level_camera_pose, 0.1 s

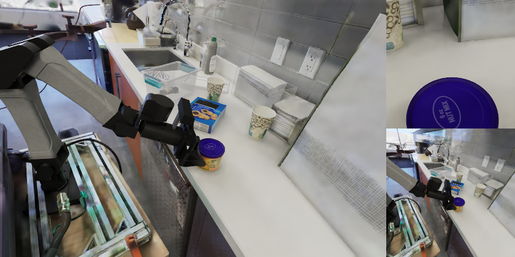R 65 420 462, 93 34 12, 13 1 -99, 71. Camera 455, 6 57 82, 99 -11 0
R516605366593534512513501401071

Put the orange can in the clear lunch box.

R518602366594530513514500401030
